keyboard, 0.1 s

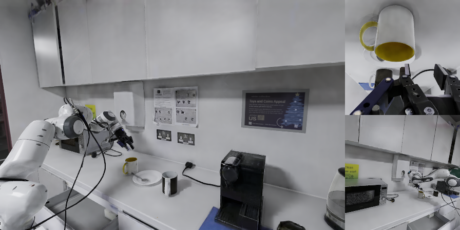R -311 399 1190, 59 74 -32, 48 0 88, 42. Camera 551, 0 13 99, 100 2 0

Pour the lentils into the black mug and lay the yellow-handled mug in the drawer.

> d6 f11 s4 x1
